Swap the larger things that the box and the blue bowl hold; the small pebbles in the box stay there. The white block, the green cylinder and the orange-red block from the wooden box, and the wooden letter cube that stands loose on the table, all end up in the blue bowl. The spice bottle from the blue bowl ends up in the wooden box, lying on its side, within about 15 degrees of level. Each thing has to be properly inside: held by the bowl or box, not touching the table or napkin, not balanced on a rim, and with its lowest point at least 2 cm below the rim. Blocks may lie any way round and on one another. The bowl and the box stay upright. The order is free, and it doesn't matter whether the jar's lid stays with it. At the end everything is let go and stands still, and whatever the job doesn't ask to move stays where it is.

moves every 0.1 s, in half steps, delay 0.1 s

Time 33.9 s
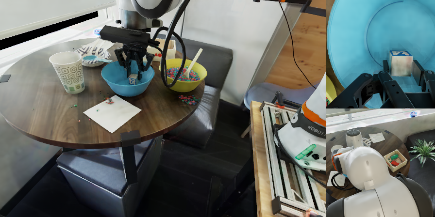C541 R485584388499600495403500525039e587464361

R494496504
R497498503
hold
hold
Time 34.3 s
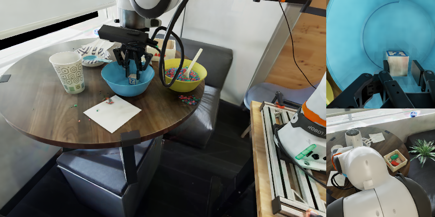C541 R483584388498600495403500525038e587464361

hold
hold
hold
hold
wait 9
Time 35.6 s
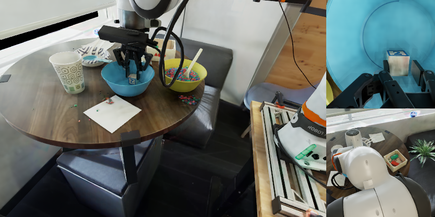C541 R484584388499600495403500525038e587464361

hold
R502486501
R502476501
R502444501
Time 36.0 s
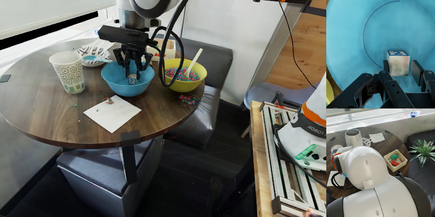C541 R484584388499600495403500525038e587464361

R505416503
R521396532500508500500
R538388561500516500500
R549410580500522500500
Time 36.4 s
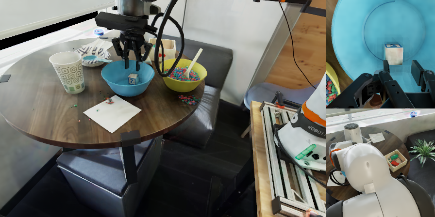C541 R484574391500600496404501527038e590462360

R553434586498526499500
R551456581496528500500
R534476551496522500500
R531484547495528502500
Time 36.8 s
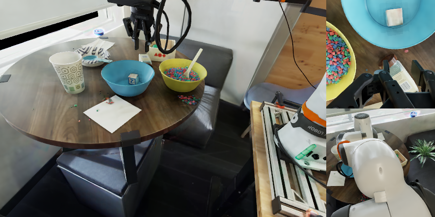C541 R491563405501600497408502538038e595459361

R530484549493534501500
R528484544493532501500
R532484555493538501509
R533486562495544502509
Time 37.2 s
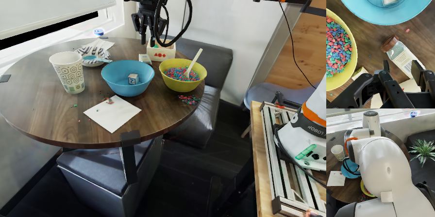C541 R496562414501600497415503552040e597459363

R537490568495550502506
R539494573493554501500
R526498549493540501500
R523502550493536501500
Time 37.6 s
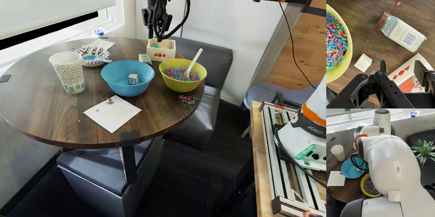C541 R503560426502600497430504571047e598459365

R520508556495536502500
R521510560495534502500
R525514571495532502500
R526516576493528501500
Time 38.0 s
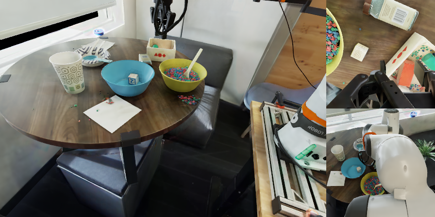C541 R508560435502600497444504582047e598459367

R526518573494524504500
R516516560494520504500
R509524546494516504500
R503528532494512504500
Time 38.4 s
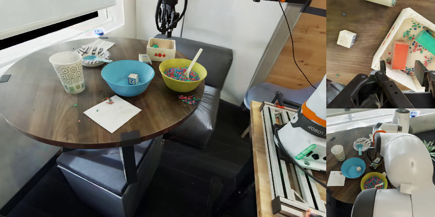C541 R514562446503600496454505588047e597461371

R498530523494508504500
R497528521496506505500
R495526520496506505500
R494520517497506505500
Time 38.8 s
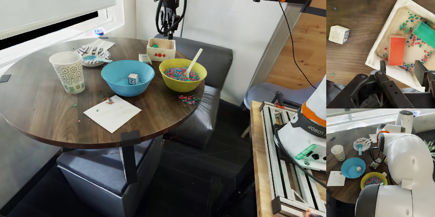C541 R516566450504600495457506590047e596463373

R490520513497504507500
R488522508498502508500
R487524505498502508500
R484524506498502508500
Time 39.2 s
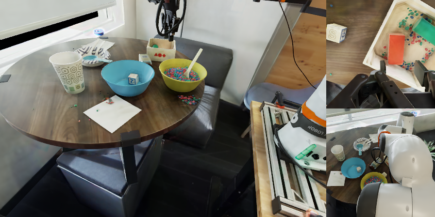C541 R517568451505600494458508591047e595464374

R484520506498502508500
R484516506500502509500
R484510506499502511500
R484508506499502511500
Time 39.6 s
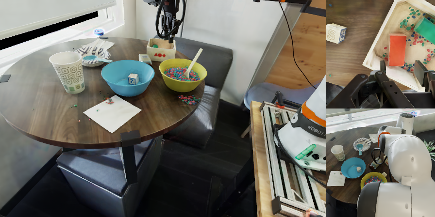C541 R517570451505600493458508591047e594464375

R484508506499502511500
R486508507500502509500
R491508505501500507500
R495508502
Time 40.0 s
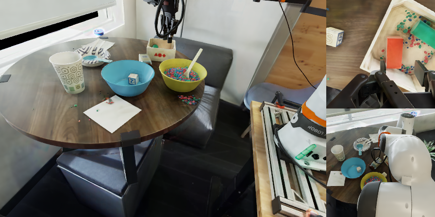C541 R515570452502600494460507591047e594465375

R498506499
R500502496
R502500496
R502498496
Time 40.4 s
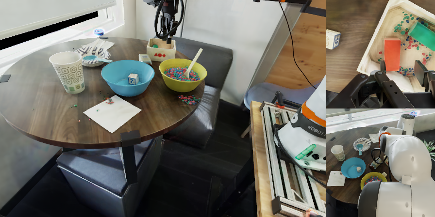C541 R515571452501600494460506591047e594465375

R502498496
R502496496
R502496496
R503496497
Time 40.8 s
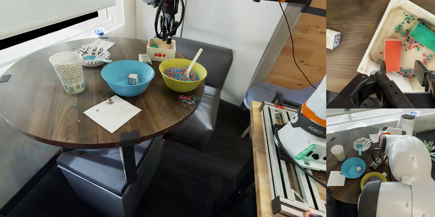C541 R515571452501600494459506591047e594465375

R503496499
R503496499
R503504497
R503514497
R503532495498500499500
R503544493
R500544496496500498500
R498542499
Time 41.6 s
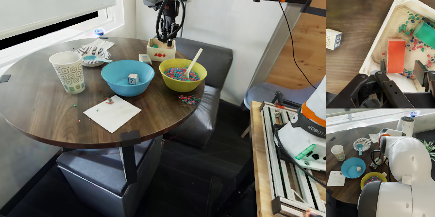C541 R516574451501600493459507591047e594465375

R495538502
R493528506
R493520506
R493514506
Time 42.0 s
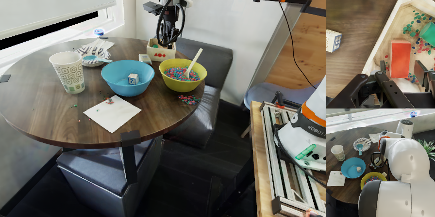C541 R516578450501600492459508591047e593466376

R493512506
R493512506
R495512506
R495512506
R495510506
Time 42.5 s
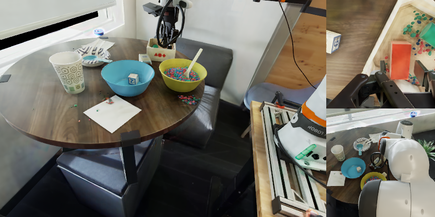C541 R516579450501600492459508591047e593466376

R495506506
R495500506
R496502505
R497506503
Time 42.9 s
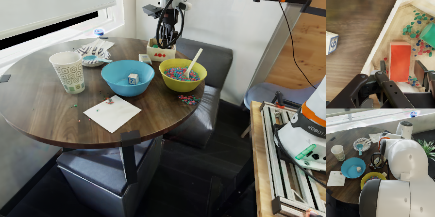C541 R516581450501600492459508591047e592467377

R497514501
R497518501
R500518500
R500516500
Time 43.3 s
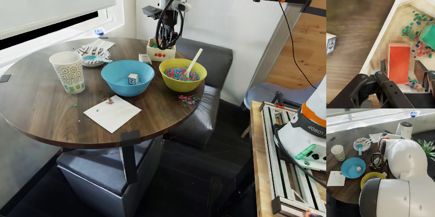C541 R515582450502600492459508591047e591467377

R500516500
R500510500
R500506500
hold
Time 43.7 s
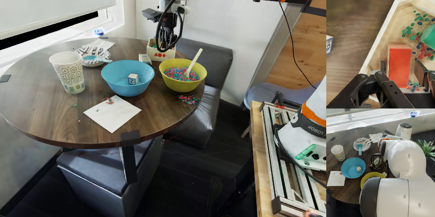C541 R515585451502600492459508591047e591468378

hold
hold
hold
R501500498500500500460
R501500498500502500460
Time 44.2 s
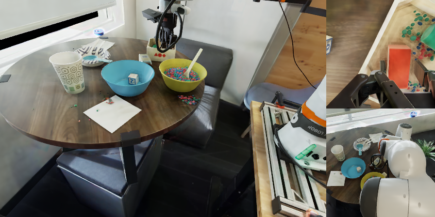C541 R515585451502600492459508591046e590468378

R501500498500502500460
R501500498500500500466
R501500498500500500471
R501500498500500500471
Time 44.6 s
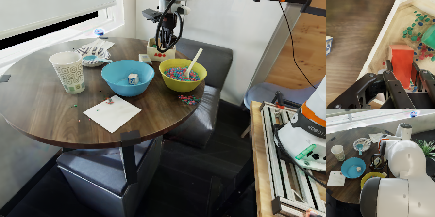C541 R515585451501600492459508591030e591468378

R501500498500500500471
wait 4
R503490499
R503480499
R502456501
R502432501
R504408502
R508394497
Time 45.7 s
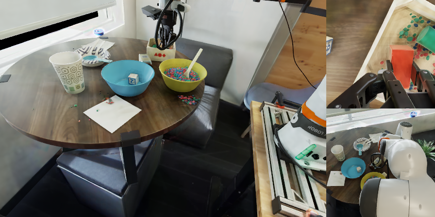C541 R514581451500600493459506591030e592467377

R512408497
R515426496498502495490
R517456497499502493490
R516478499497502492490
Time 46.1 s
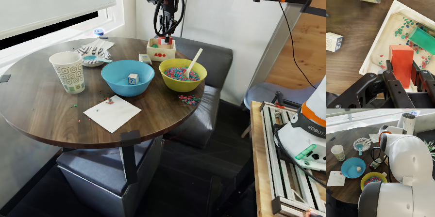C541 R513569451498600493458506591030e595464375

R516488499497502492490
R515492500499502493490
R513492500499502493490
R513492500499502493490
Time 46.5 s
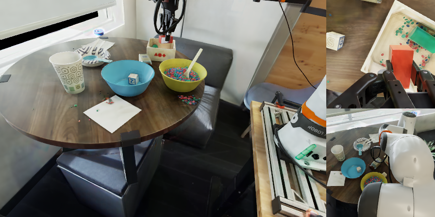C541 R513568451498600492458506591030e595464375

R511492501499502493490
R507492503501502494490
R504496502
hold
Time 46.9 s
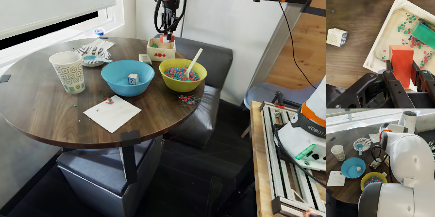C541 R515566451501600491459508591030e595464375

hold
hold
hold
hold
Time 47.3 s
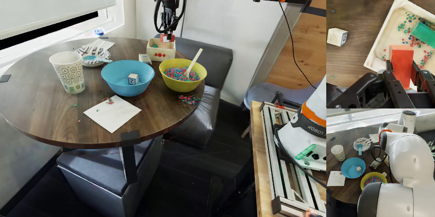C541 R515566451502600492459508591030e595464375

hold
hold
hold
hold
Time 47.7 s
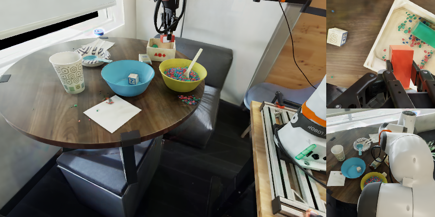C541 R515567451502600492460508591030e595464375

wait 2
R493496490
R491492481501498503490
R482482454501496503490
R476474432501494503490
R481472432501494503490
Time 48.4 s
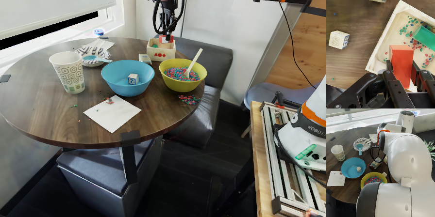C541 R513566448502600492458508590030e595464374

R484470420501492503490
R488470411502490501490
R488470402502490501490
R496476419501492503490
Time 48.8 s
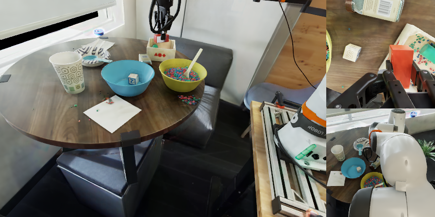C541 R507563439502600493454507589030e595462370

R497478417501490503490
R495482416501486503490
R490484407503484503490
R493488424503488503490
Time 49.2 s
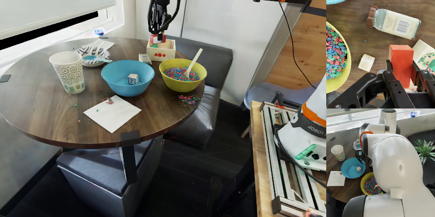C541 R504560427502600493449507586030e597459366

R492490421505486504490
R489494420504484506490
R484496411506480507490
R487496428506484507490
